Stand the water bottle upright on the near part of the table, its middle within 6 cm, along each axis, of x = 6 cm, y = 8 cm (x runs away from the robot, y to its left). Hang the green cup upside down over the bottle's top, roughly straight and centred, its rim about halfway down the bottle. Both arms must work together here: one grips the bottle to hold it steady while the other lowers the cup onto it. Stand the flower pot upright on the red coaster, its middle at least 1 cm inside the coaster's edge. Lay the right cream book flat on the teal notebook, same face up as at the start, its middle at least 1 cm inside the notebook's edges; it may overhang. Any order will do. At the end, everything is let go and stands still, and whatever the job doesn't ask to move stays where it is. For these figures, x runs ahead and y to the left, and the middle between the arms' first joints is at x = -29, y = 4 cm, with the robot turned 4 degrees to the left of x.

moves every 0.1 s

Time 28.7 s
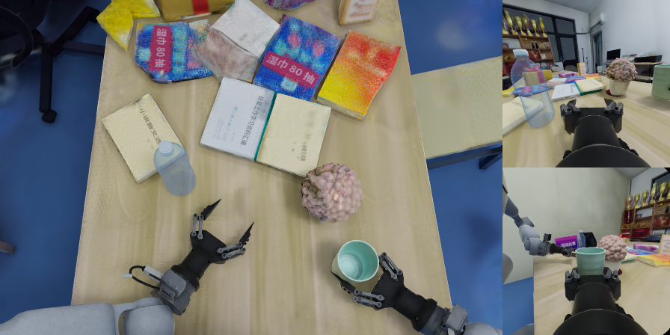C568 R545729290422514561562501579072e617664173 L489733318555522580581505442089e370672243

L438500480497494499500e471466458
L441499485497493500500e476467460
L441497492497491500500
L450492507498490499500
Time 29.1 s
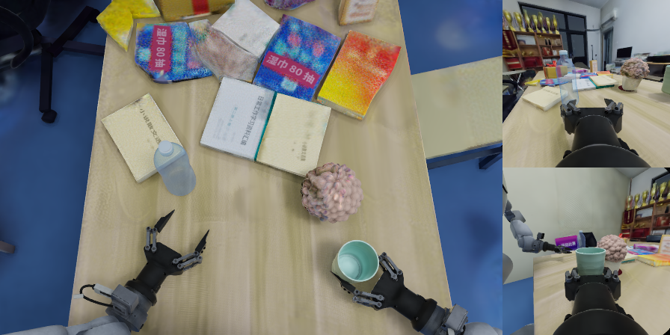C568 R545729290422514561562501579072e617664173 L464732314546525585587502452089e361660231

L456491520498489499500
L469487529499489499500
L477486531500489499500
L491490519501494499500e501504497
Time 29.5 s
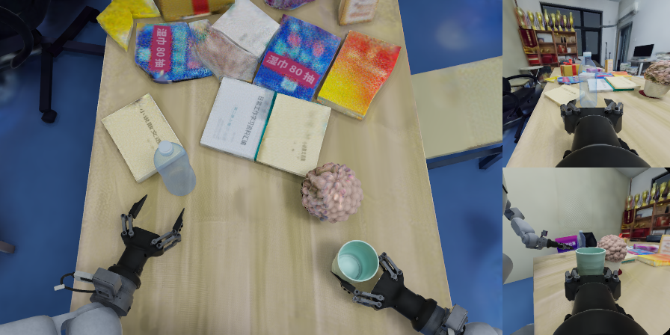C568 R545729290422514561562501579072e617664173 L452729323534527590593500464089e360655229

L499495507e501504496
hold
hold
hold
L503503507
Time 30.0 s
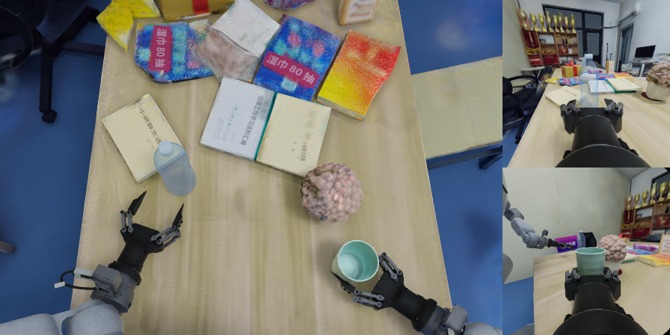C568 R545729290422514561562501579072e617664173 L452727325533526591594500466089e360656228

L505504514
L507504523
L508505527
L508505529
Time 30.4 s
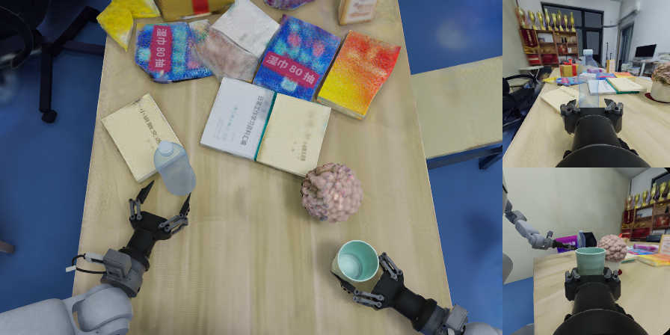C568 R545729290422514561562501579072e617664173 L455730332533527590594500465089e362661232

L507506529
L507505527
L506505525e509517506
L504503519e507514502
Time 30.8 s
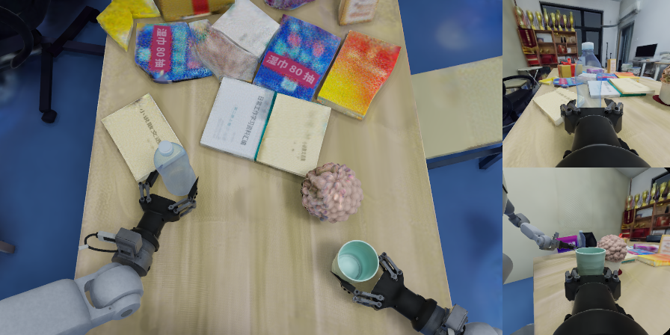C568 R545729290422514561562501579072e617664173 L459733343534526591594500465089e366668237

L502503513
L501503506
L500501502
hold
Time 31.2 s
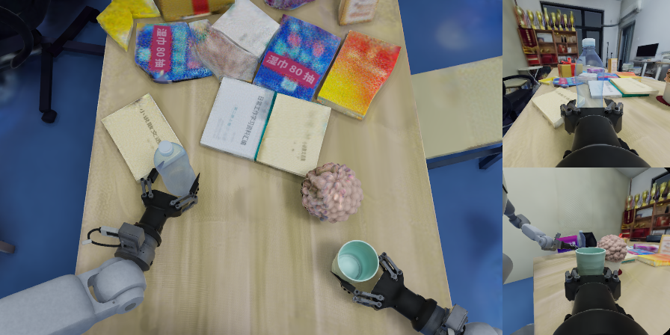C568 R545729290422514561562501579072e617664173 L459734345533526591594500465089e367670237

hold
hold
L500499501500500500466
L500499501500500500466
L500499501500500500475
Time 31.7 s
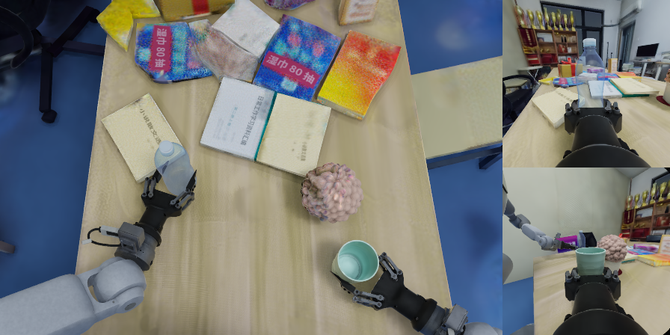C568 R545729290422514561562501579072e617664173 L459734345533526591594500465069e367670237

L500499500500500500486
L500499500500500500487
L500499500500500500487
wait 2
R495490502507499495490 L501495499
R489481504515498491490 L502491498
R481468506526497485490e476517476 L508489493500503500490
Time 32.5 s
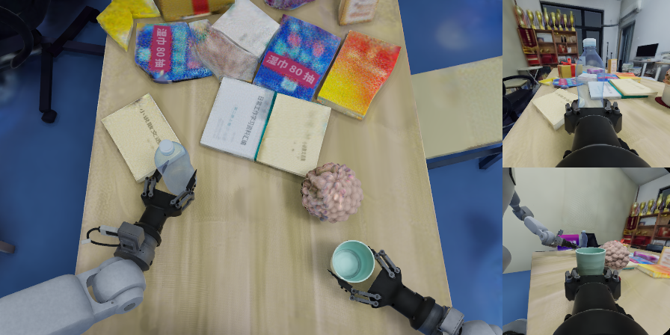C568 R542725290422513561558481579072e614666171 L460731344534527590594500465069e366669237

R476463507533497481490e465527470 L514490487500506500490
R474455512538498479490 L524494479500509500490
R472454512540497477490 L530498472500511500490
R471453512540497478490 L533501468500512500490
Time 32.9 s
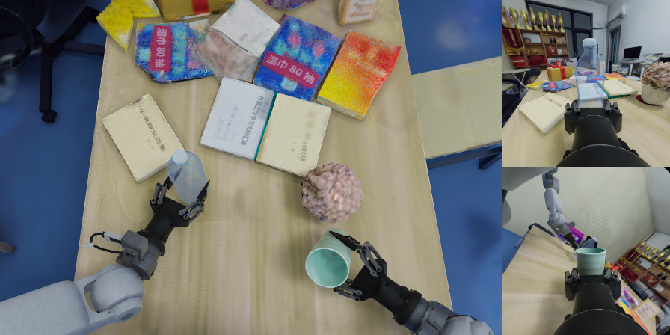C568 R532713293422509562541432561072e600677162 L468728338544526586589501455069e365667236

R472453512540497478490 L533503466499513500490e499503490
R472454512540497477490 L534503465499513500490e500504490
R472455511541497477490e495514511 L532502468500512500490
R469460508540497478490e497515513 L529504471499511499490
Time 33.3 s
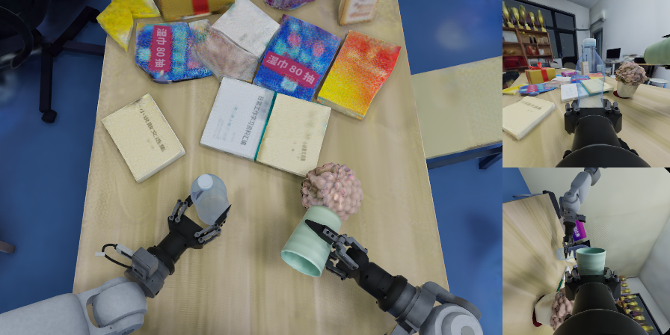C568 R522696298421502562507401512072e588689162 L481728325558526577579502439069e365668233

R468465507540497479490 L526507473499509499490
R469467508541498480490 L518510481499506500490
R470470509541499480490e517507524 L513512487499504500490
R469471508542499481490e536499531 L505511494
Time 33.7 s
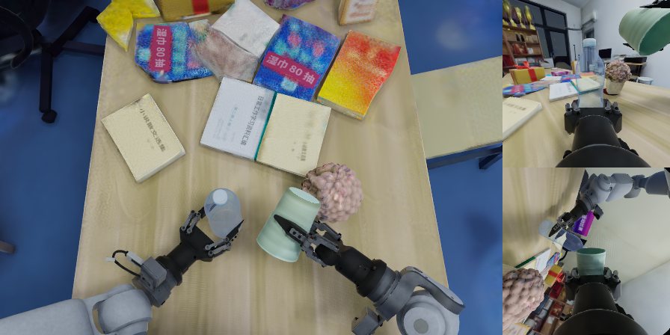C568 R509683303419493559470420449072e587696171 L489731317566526571573501432069e366670233

R466475503541497479490 L502510496
R468475506540498480490 L501507497
R469473507541499480490 L502504497e501505495
R468477508535499483490e512511544 L502502497e501504495
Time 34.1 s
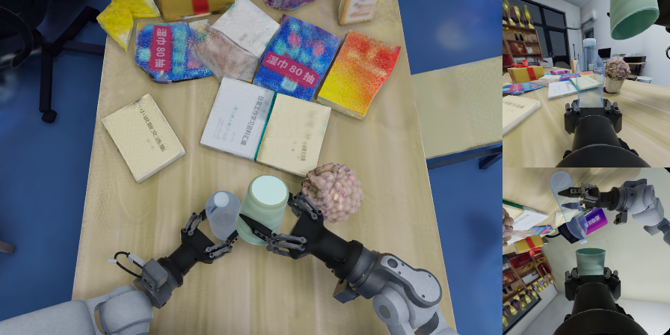C568 R496673306415487552453473416072e594700186 L489733317566526570573501432069e366671233

R467481510528498486490e509511547 L501501499
R466488513518499491490 L501501499
R466492515510499496490 L501501498
R469497513504499499490 L501501498
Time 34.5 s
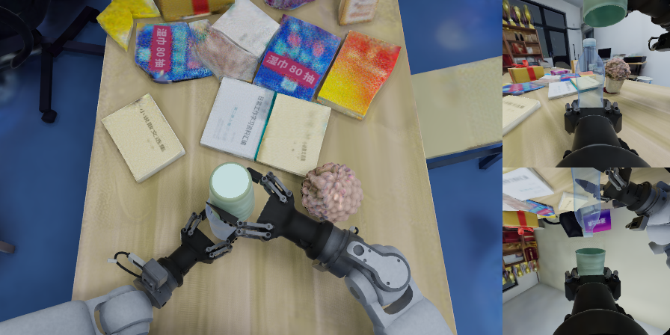C568 R483669312413487547452499412072e594706202 L489733317566526571573501432069e366671232

R475499513 L501502499
R486499507e499503517
R495499502e505498509
hold
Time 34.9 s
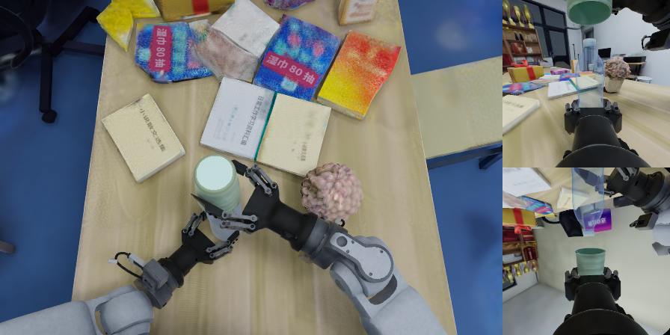C568 R478669314413487547452500412072e592708208 L489734316566526570573500432068e366672232

hold
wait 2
R500509502
R500518503
R500530503
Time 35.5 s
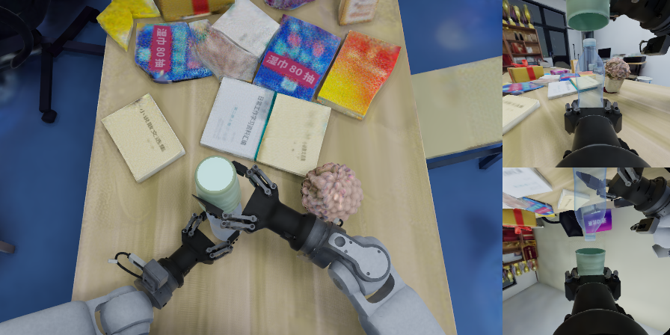C568 R478673315413486547452501412072e593708207 L489734316566526570573500432068e366672232

R500536502e509494497
R500540501e511493499
R499542501
R499539500
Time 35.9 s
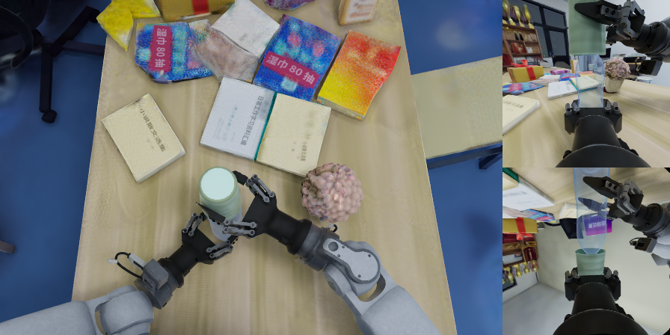C568 R478687316413486547452501412072e595706206 L489734316566526570573500432068e366672232

R500536500
R500532499e506497503
R500530500e508496505
R500527500
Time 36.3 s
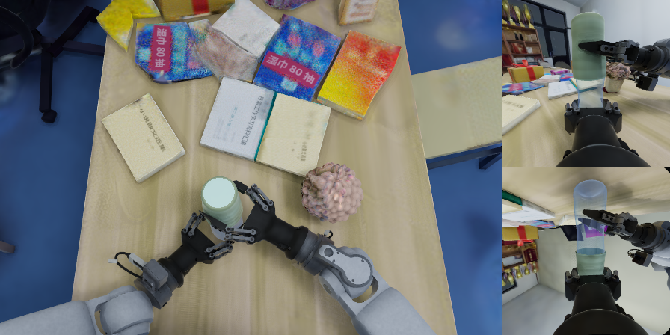C568 R478699315413486547453500412072e596706206 L489734317566526571573500432068e366672232

R499521501
R499515501
R500512500e506497506
R500507500e507496507
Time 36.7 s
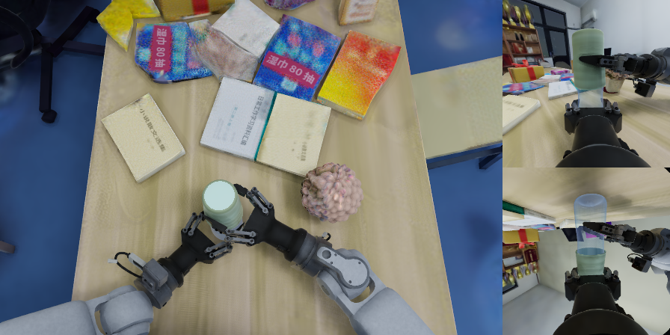C568 R478703315413485547452500412072e596705207 L489734317566526571573500432068e366672232

R499506500
R499503500
R500503500
R500503500
R500502500
R500502500
R500502500
R499502500
R500502500
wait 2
R500501500500500500519 L500500499500500500522
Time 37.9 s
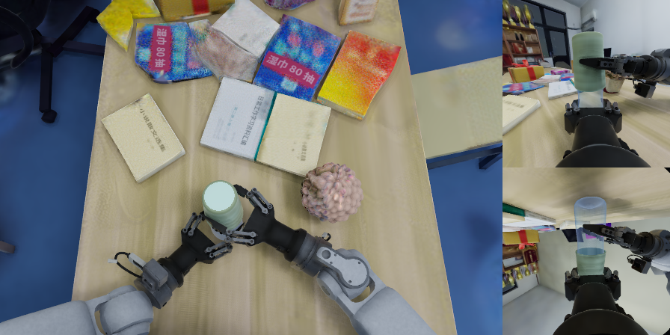C568 R478704315413486547452500412073e597705208 L489734317566526571573501432070e366672232

R500501500500500500519 L500500499500500500522
R500500500500500500515 L500500499500500500517
R499499500500500500505 L498500501500500500505
L498500501
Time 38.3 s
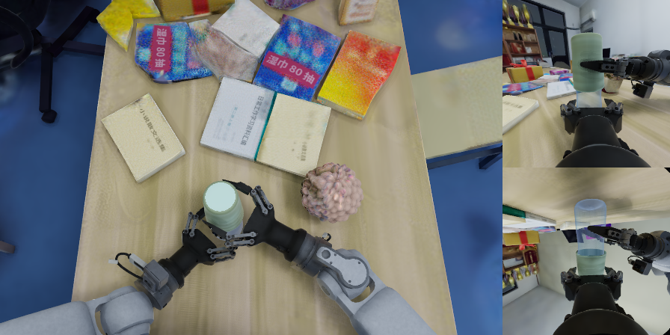C568 R478705316413487547452500412089e597705208 L490733316566526570572500431089e366672232

L498500502
L499500502
R507498496 L494498496
R514499493 L489495490
R523501489 L484494481
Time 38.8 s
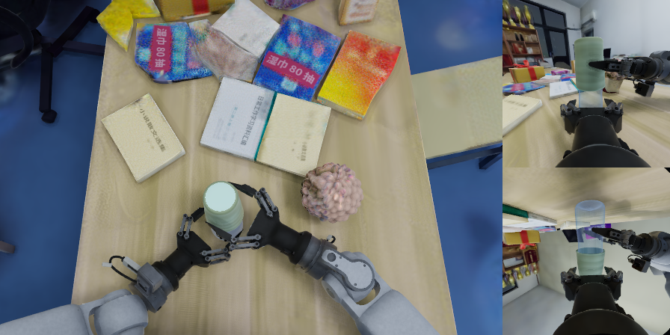C568 R482704314413486547452500412089e600702206 L486732314566526570573501431089e364668230

R527501486 L482493477
R528500484e526474488 L480493475
R528499482e526473488 L480492474
R525497480 L481493474
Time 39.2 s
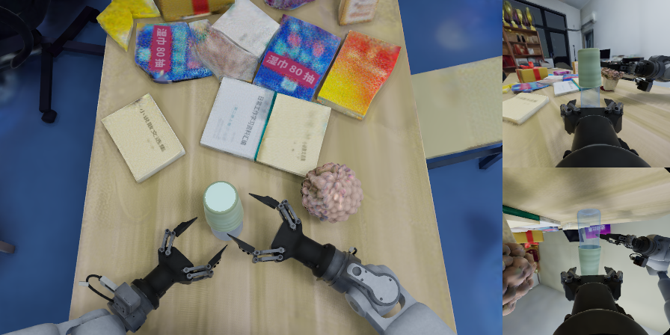C568 R492704307413486547452500412089e609693200 L478729305566526570573501431089e360657225

R523496478 L481493474
R518495481 L484494478
R514496484 L487496482
R508497492e502493489 L494497490
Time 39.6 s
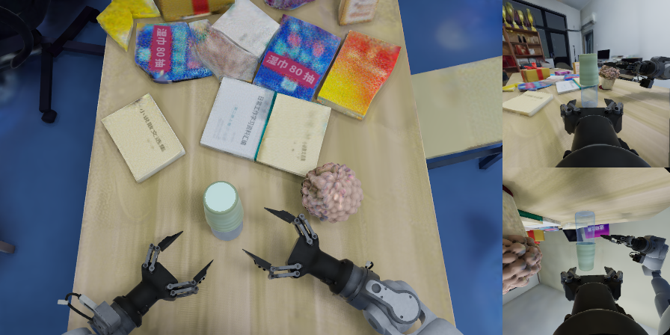C568 R499702300413486547453500412089e615685195 L471726297566526570573500431089e357649222

R503499498e498500493 L498500496
hold
hold
hold
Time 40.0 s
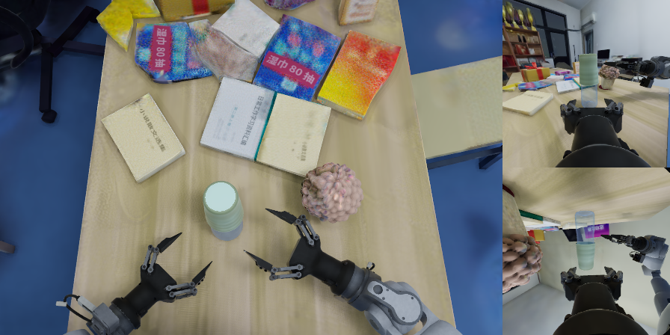C568 R499702300413486547452500412089e615685194 L471726297566526570573500431089e357648222

hold
hold
hold
hold
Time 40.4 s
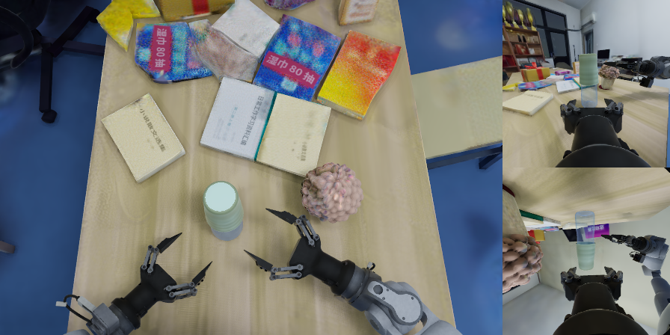C568 R499702300413486547452500412089e615685194 L471726297566526570573500431089e357648221

hold
hold
hold
hold
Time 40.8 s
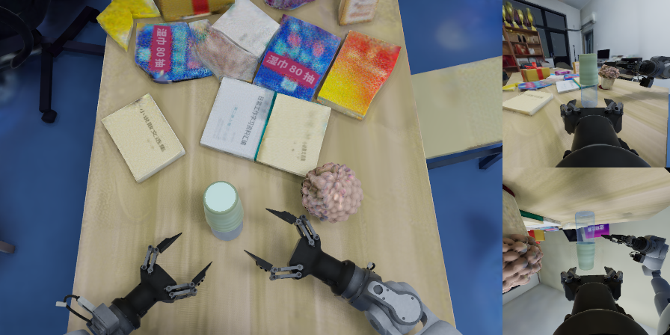C568 R499702300413486547452500412089e615685194 L471726297566526570573500431089e357648221

hold
hold
hold
hold
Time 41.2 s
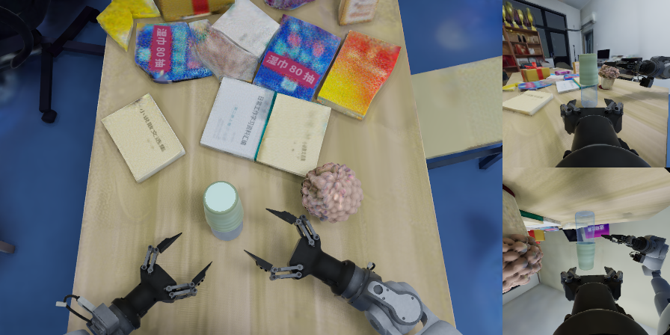C568 R499702300413486547452500412089e615685194 L471726297566526570573500431089e357648221

done
